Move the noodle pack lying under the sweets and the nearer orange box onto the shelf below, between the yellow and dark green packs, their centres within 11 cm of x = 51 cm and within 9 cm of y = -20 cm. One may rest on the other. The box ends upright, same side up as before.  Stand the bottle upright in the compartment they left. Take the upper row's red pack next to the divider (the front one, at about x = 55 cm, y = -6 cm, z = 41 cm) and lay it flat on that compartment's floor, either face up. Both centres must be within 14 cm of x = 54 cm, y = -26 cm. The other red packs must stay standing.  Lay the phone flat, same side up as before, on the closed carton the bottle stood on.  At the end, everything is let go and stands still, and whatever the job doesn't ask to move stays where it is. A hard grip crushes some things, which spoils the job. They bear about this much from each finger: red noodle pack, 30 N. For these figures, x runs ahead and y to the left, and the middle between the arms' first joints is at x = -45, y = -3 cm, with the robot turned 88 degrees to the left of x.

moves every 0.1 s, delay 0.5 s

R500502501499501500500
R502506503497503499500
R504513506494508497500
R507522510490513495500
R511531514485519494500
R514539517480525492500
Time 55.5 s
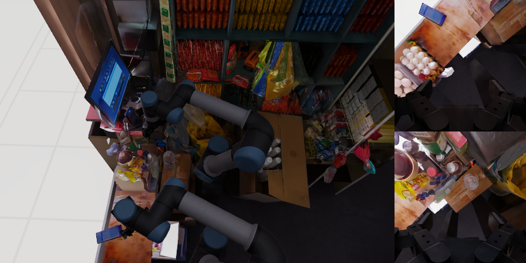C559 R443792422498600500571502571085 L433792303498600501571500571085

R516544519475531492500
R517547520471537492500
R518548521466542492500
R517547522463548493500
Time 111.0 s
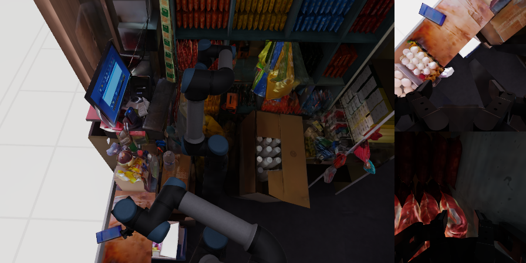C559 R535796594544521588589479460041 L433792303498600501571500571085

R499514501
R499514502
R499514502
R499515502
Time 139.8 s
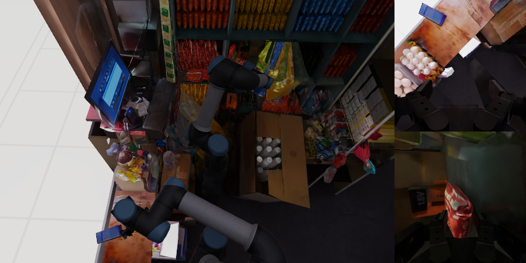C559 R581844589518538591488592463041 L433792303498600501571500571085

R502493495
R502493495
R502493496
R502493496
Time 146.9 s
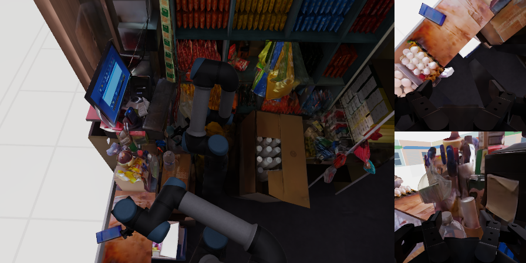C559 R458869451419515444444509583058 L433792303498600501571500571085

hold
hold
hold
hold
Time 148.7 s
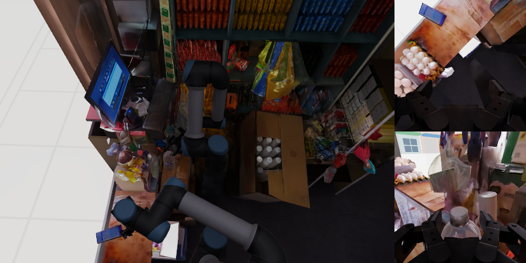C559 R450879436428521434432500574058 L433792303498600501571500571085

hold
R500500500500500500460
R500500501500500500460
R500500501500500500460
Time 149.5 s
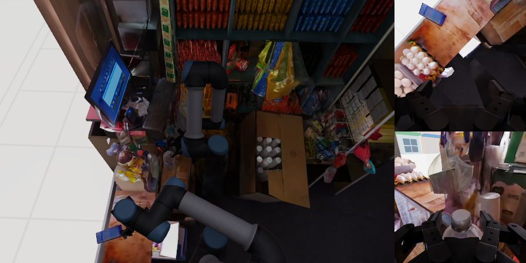C559 R449879434428521434432500574058 L433792303498600501571500571085

R500500501500500500470
hold
hold
hold
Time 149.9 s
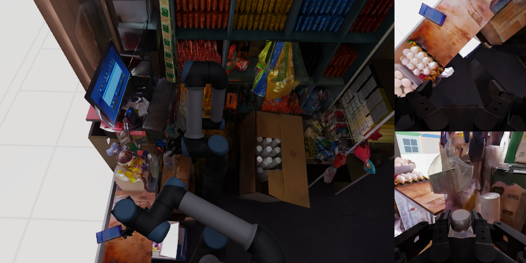C559 R449879434428521434432500574030 L433792303498600501571500571085

hold
R501494500
R501488500
R501485501
R501481501
R501479501
R501480501
R501485500
R501490500
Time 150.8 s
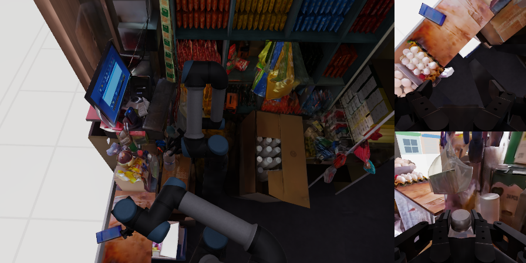C559 R449878434428521434432500574030 L433792303498600501571500571085

R501494499
R501496499
R500498499
hold
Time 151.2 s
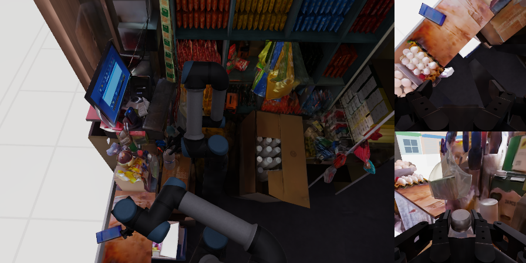C559 R449873434428521434432501573030 L433792303498600501571500571085

hold
hold
hold
hold
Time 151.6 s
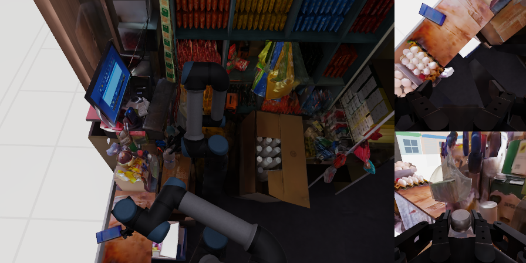C559 R450872434428521434432501573030 L433792303498600501571500571085

hold
R501498505500501500490
R504493519500505500490
R509485539499511499490
R517474562498519498490
R528462584496526496490
R542451600495533496490
R558439609494538495490
R550450586495531496490
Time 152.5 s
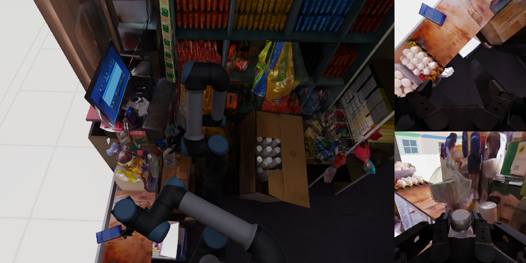C559 R450871436427521435433501575030 L433792303498600501571500571085

R561443584494533497490
R571437579494536497490
R583427577493540497490
R568441559494532498490
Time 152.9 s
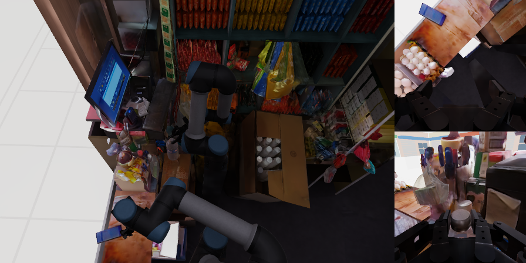C559 R454864450418521447446503584030 L433792303498600501571500571085

R572437551494533498490
R572437542494533499490
R573435536493534499490
R569437529494533500490
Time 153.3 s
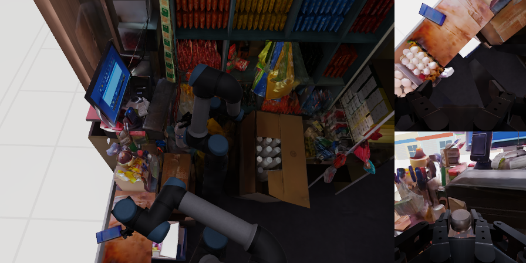C559 R470849475406522475476510597030 L433792303498600501571500571085

R558446521494528500490
R543459513496521500490
R528473508497514500490
R516484504498508500490
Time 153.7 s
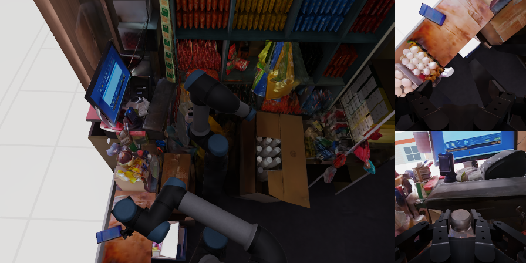C559 R485835488403523498501514599030 L433792303498600501571500571085

R509491502499504500490
R505496501
R503498501
R502499501
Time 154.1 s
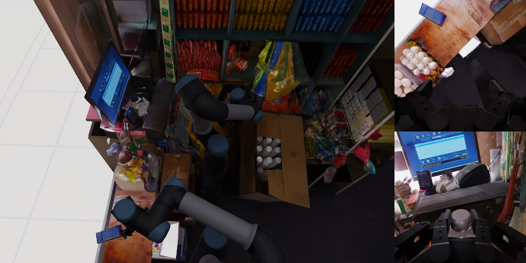C559 R502820494406523524528520594030 L433792303498600501571500571085

hold
R501497503501501501490
R503491511503505502490
R506481522507510504490
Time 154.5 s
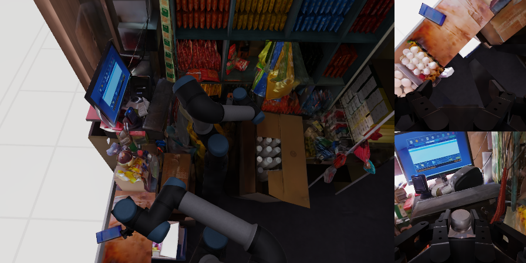C559 R505817495407523528533521592030 L433792303498600501571500571085

R511470536510517506490
R519460549514524507490
R529452560516531508490
R541447567518537507490
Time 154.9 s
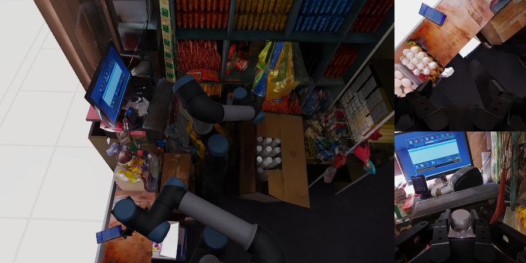C559 R505817495407523529533521592030 L433792303498600501571500571085

R553445570517543505490
R565447569515546503490
R575452563512548500490
R582459554509548498490
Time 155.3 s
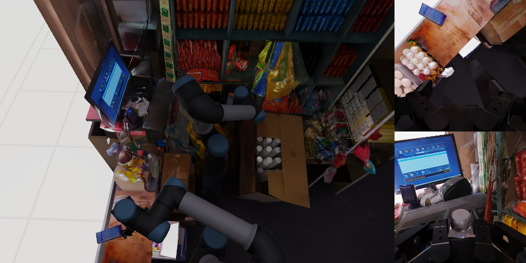C559 R507812501410518539542517589030 L433792303498600501571500571085

R584467544505547496490
R581475533502544494490
R574482522499539494490
R562489514498532494490
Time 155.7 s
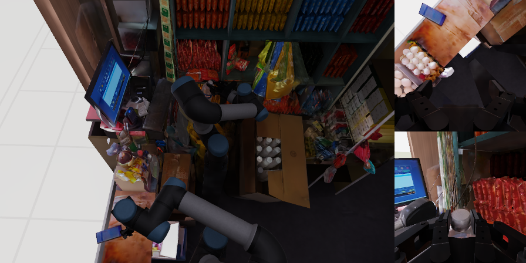C559 R519797520429504571571507570030 L433792303498600501571500571085

R546494507497523495490
R530497504498515497490
R517499502499508498490
R509500501499504499490
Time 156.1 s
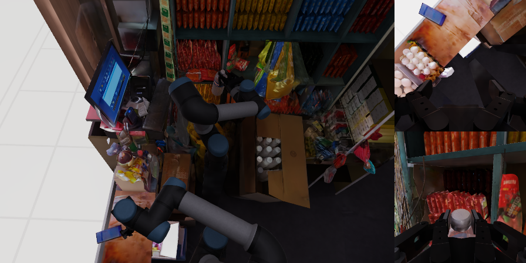C559 R536789531458500591591503542030 L433792303498600501571500571085

R504500500
hold
hold
hold
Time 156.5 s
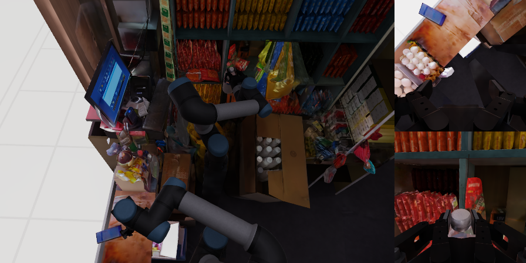C559 R551786534483503598599499517030 L433792303498600501571500571085

R503500502
R509498509499502500490
R519496518498505501490
R530494530497509502490
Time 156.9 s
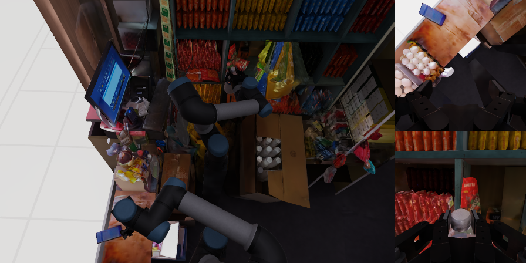C559 R552786534485504599599498515030 L433792303498600501571500571085

R540493542496512502490
R548493553495515503490
R552495563494517503490
R553498571493519503490
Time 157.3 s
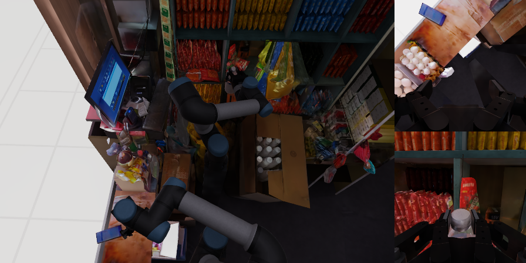C559 R554786535486504599599498514030 L433792303498600501571500571085

R551502576492519502490
R546506578492520502490
R539509576492519501490
R531511572492518501490
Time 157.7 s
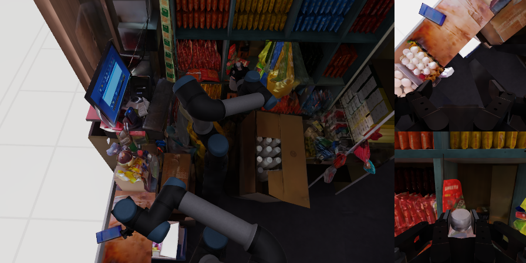C559 R563784544496507600600500504030 L433792303498600501571500571085

R523512564493516500490
R515512553494513500490
R509510539496510500490
R504508525498506500490
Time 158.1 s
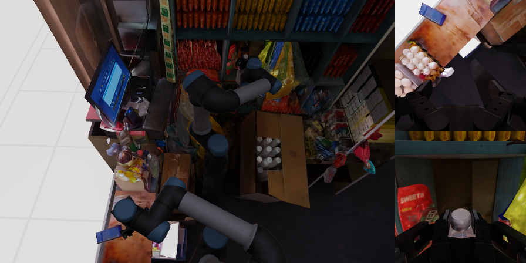C559 R576784561512514598599501488030 L433792303498600501571500571085

R501505515499503500490
R499503508
R499502505
R498502503
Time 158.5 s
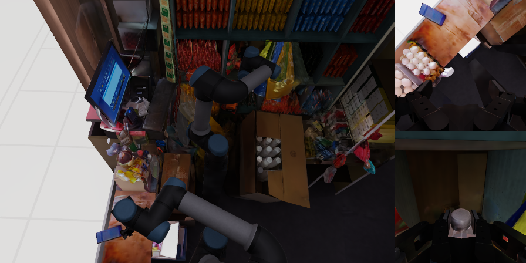C559 R583786576525519595597500474030 L433792303498600501571500571085

R498501502
R498501502
hold
hold
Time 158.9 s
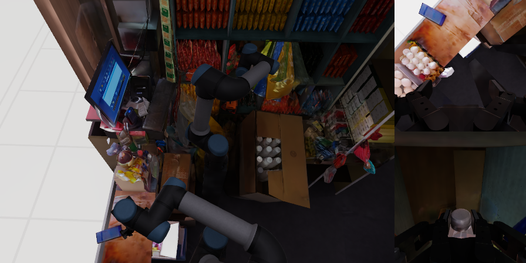C559 R584787581529521593595499470030 L433792303498600501571500571085

hold
hold
R500503500
R501507500
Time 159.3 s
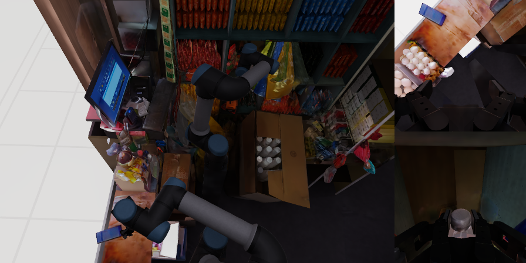C559 R584788581529521593595500470030 L433792303498600501571500571085

R500510501
R500513501
R500512500
R500509500
R500507499
R500505499
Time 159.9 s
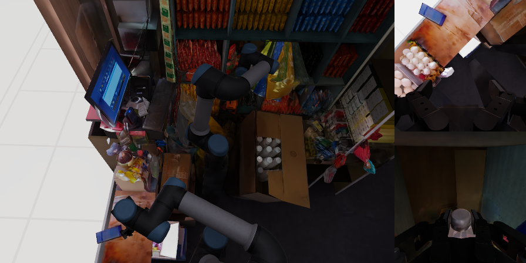C559 R584788582529521593596500470030 L433792303498600501571500571085

R500504499499500501514
R499503499499500501514
R500502499499500501514
R500501499500500500514
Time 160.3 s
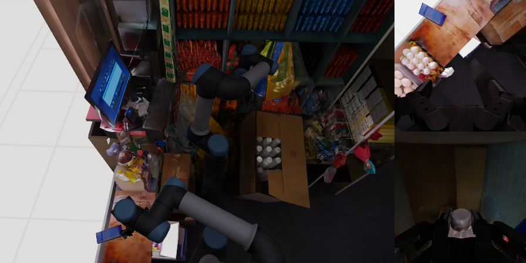C559 R584790582529520594596500470030 L433792303498600501571500571085

R500501499500500500512
hold
hold
hold
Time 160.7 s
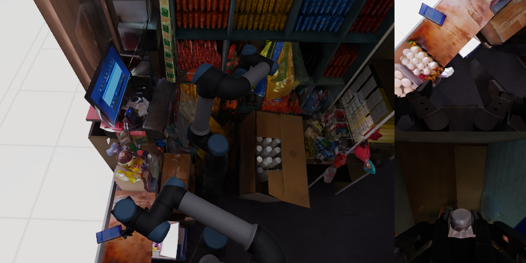C559 R584791582529521593596500470031 L433792303498600501571500571085

hold
hold
hold
hold
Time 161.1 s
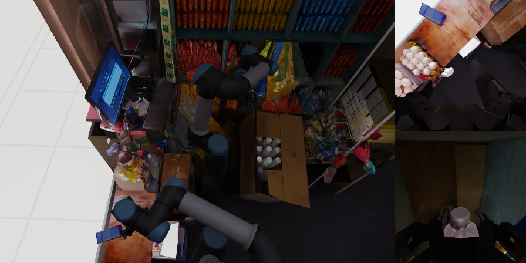C559 R584791582529521593596500471044 L433792303498600501571500571085

R499494496
R497490493
R496485489
R495483487
R496484487
R496484486
R495483486
R495482485
R495481485
R495483486
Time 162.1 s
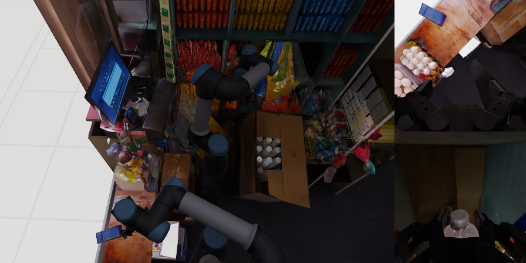C559 R583789580529521593596500470044 L433792303498600501571500571085

R496488490
R497492493
R498495496
R499497498
